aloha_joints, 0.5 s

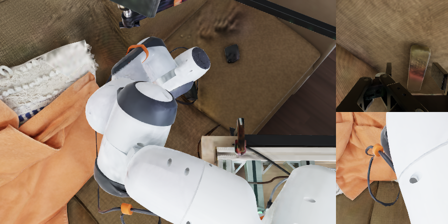R joints -22 82 -41 -101 122 120 -151, 491 301 218, 1 51 -86, -98 -17 -11, 61. Camera -24 213 1424, 36 1 -93, 1 -100 0
[-0.386, 1.439, -0.722, -1.757, 2.123, 2.089, -2.644, 0.69]

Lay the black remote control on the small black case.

[-0.372, 1.458, -0.718, -1.693, 2.048, 2.068, -2.599, 0.69]
